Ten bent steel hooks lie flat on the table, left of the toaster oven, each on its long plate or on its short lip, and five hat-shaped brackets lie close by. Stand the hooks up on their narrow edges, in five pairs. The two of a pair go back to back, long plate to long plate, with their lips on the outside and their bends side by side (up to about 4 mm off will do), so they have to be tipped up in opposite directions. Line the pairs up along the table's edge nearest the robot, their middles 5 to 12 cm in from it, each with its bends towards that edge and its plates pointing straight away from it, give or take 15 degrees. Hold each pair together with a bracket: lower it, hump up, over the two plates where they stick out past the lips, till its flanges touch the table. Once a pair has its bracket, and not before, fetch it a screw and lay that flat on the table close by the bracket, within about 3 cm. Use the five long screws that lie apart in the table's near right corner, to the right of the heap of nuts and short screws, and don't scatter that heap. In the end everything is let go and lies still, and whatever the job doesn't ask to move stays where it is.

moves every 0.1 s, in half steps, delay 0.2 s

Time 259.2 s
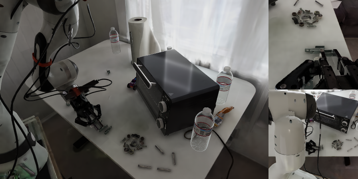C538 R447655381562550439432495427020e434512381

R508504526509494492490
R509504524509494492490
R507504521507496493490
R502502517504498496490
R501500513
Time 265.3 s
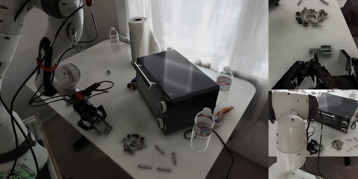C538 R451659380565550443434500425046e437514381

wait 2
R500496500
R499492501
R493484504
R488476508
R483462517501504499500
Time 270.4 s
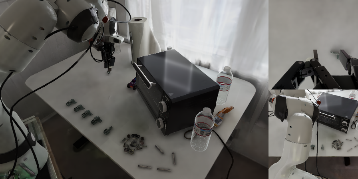C538 R446648492482597486449503586046e443534392

R505528537498518507500
R505530528497514506500
R505530523496512504500
R504528516496508501500
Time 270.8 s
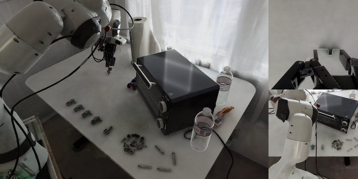C538 R446651498477597490458499591046e444540395

R504524510496506501500
R504522504
R507522502
R507522499
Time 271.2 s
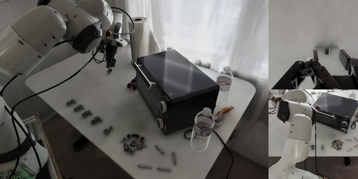C538 R446654500475596491462499592046e443544397

R506522500
R506522500
R506518500
R507514502
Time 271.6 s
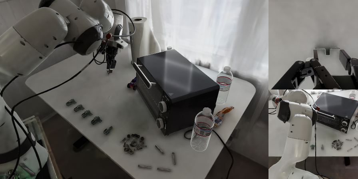C538 R446656500474596490462499593046e444546397

R507510502
R507508502
R507508502
R507508502
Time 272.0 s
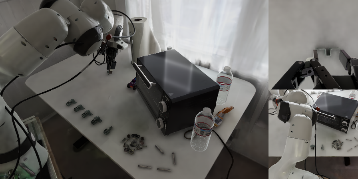C538 R445657500473596490462499593046e443546398

R504506502
hold
hold
hold
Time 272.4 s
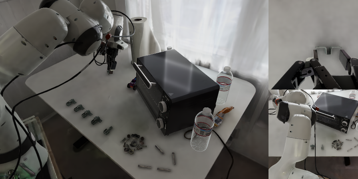C538 R446658501475596489463500593046e443547399

hold
R502500496
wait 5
R500498497500498500460
R500498497500498500460
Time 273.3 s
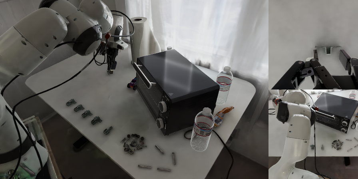C538 R446658501475596489463501593046e442547399

R500498497500498500460
R499498499500498500465
R499498499500500500475
R500498500500500500484
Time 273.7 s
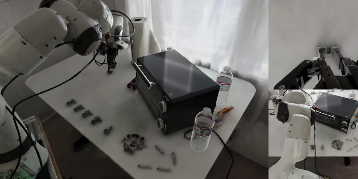C538 R446658500475596489462501593021e442547399

R500498500500500500490
R500498500500500500490
R500498500500500500490
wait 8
R501496499
R501494499
R501484499502500496490
R501476499503500492490
R500472497508500479490
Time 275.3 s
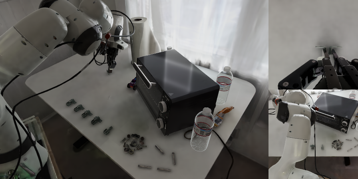C538 R446658501475596489462500593010e442546399

R499472496512500469490
R499480493517502457490
R496488487518504450490
R499494482521504444490
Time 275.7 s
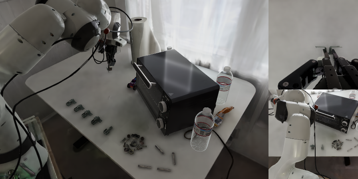C538 R447654502482598493461500592010e441542398

R498496480521504441490
R496494482523504443490
R495488486523502443490
R495484489524502444490
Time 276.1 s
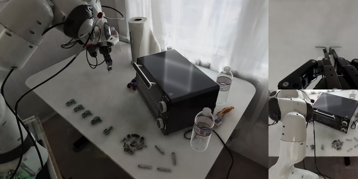C538 R447654502511599503461501592010e436531397

R492482491525502445490
R490482493525502448490
R486484494527500450490
R485484495528500451490
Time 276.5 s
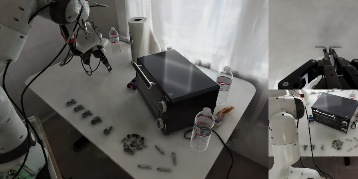C538 R448653501535593511462504593010e427524399

R483486497528498451490
R483492494525498451490
R482498495525498451490
R480506497519498462490
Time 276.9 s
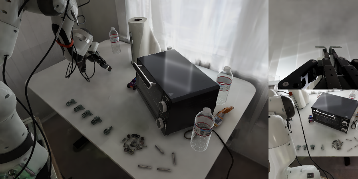C538 R448652501558579521463503593010e417521403

R480514499516498474490
R484518501512498486490
R489522503507498493490
R489524503506496497490
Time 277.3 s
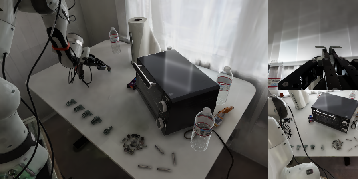C538 R447651500573563526464503593010e410521406

R487524504
R484524504
R482524504
R480524505
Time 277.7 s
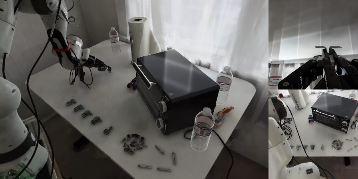C538 R448652499574561527465502593010e409522407

R480522505
R481520507
R481520507
R481518507
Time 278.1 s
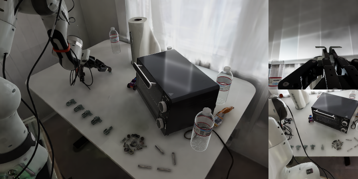C538 R448653499574561527464502593010e409523407

R483518505
R487514504
R494506506
R500502506
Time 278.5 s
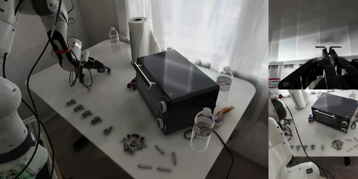C538 R446654499574561528463501593010e409523408

R501498504
R501500504
hold
hold
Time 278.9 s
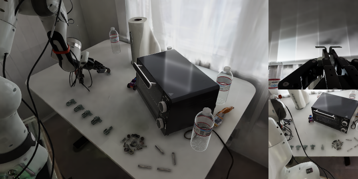C538 R445655500574560529463501593010e408524408

hold
hold
hold
hold
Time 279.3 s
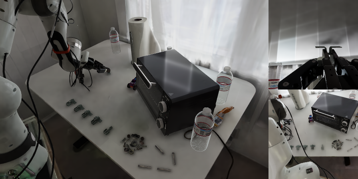C538 R445655500574561529463501593010e408524408

R501500499499500501536
R501500499499500501536
R501500499499500501536
R501500499499500501527
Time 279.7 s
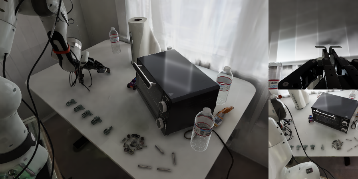C538 R445655500574561529463500593020e408524408

R501500499499500501518
R501500499497500500509
hold
hold
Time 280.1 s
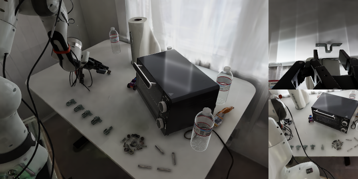C538 R446655500573561529463500593046e408524408

hold
hold
hold
hold
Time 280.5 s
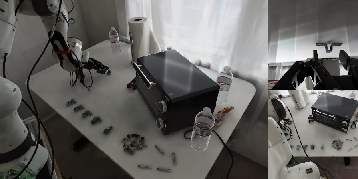C538 R446655500573561529462501593046e409524408

hold
hold
R499498499
R499494499
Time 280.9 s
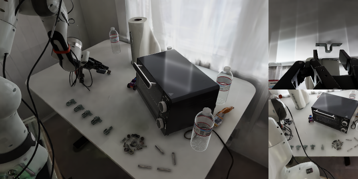C538 R445655500573562529462501593046e409524408

R496486496
R493476496
R490464493501502501500
R489452491498500504500
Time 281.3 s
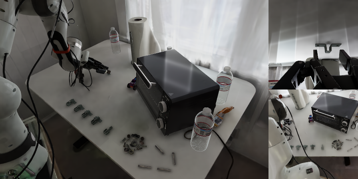C538 R445655500573562529463501593046e409524408

R490452487494500514500
R492456483489500527500
R495468480485500539500
R501478480482498545500
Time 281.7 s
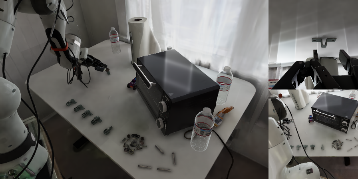C538 R443651501571565527463501593046e410521406

R502486482482498548500
R500492486482498548500
R496496490482498548500
R494500494483496546500
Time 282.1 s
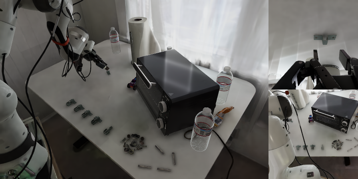C538 R444649500551584518464501593046e417518400

R493502498483496546500
R493508501483498549500
R493514501482498550500
R496518501480500549500
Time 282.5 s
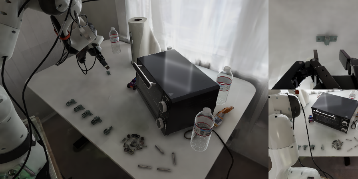C538 R444647499528595511463500593046e426519396

R494520500478500549500
R493520501478500549500
R490522501478498549500
R491524503478498549500
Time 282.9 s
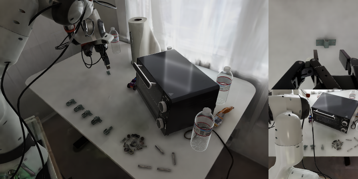C538 R445648499507600504463499593046e434524394

R491528503479500539500
R491530503482500531500
R489528503487500518500
R486524500490500510500
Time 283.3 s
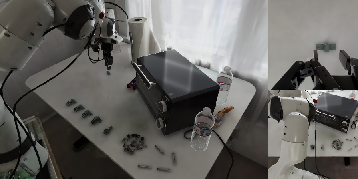C538 R445649499484599495462498592046e440533394

R486516497491500503500
R487510493492500500500
R490506490492500500500
R492504488490500498500
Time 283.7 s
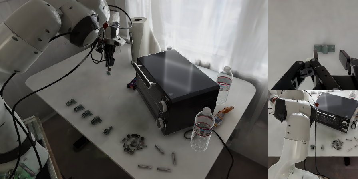C538 R445652500478597494462497592046e442538396

R492506488490500498500
R493506493493500498500
R494506497
R499506499
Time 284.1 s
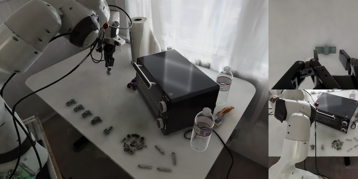C538 R444652499477597492461499592046e442539396

R504504499
R506502497
R504500499
hold
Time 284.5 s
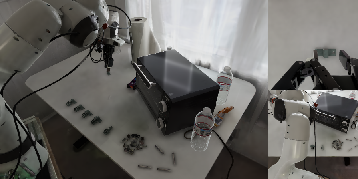C538 R443652499478597490461500592046e441539397

hold
hold
hold
R500508500
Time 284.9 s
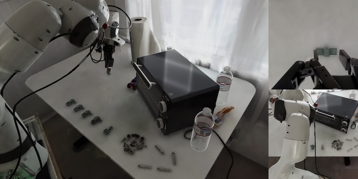C538 R444653499478597490462500592046e441539397

R500514500
R499520501
R497518503
R497520506
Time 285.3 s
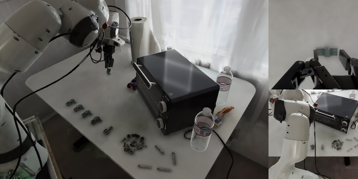C538 R444653499478597490462501592046e441540397

R498522507
R500524508
R501522510
R503518511
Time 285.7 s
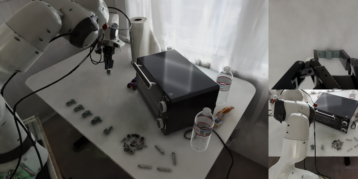C538 R443655498478597489462502592046e441540398

R503512511
R504508513
R503508511
R503508511
